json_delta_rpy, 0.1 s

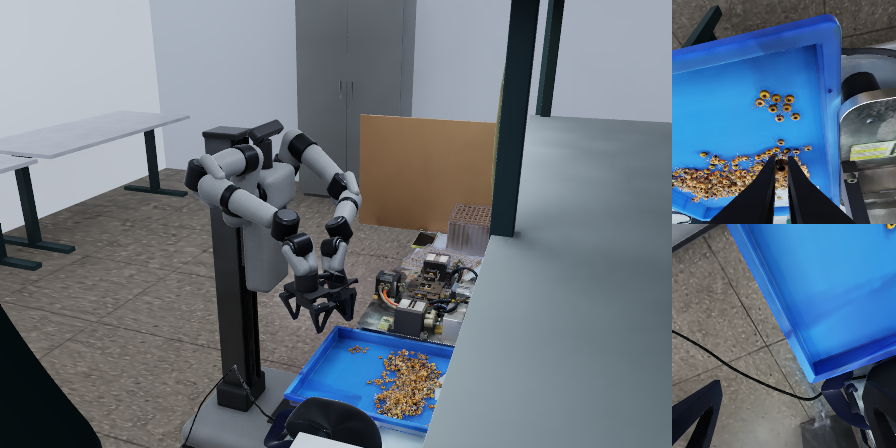R 392 -496 170, 0 0 -100, 90 -44 0, 89. L 433 -312 96, 36 -9 -93, 23 97 0, 8. Base. Camera 901 -1652 881, -33 88 -34, 94 35 0

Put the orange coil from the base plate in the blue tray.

{"right": {"grip": 1.00}, "left": {"grip": 0.00}, "base": {"forward": 3.9, "left": 2.7, "turn_left": -0.6}}
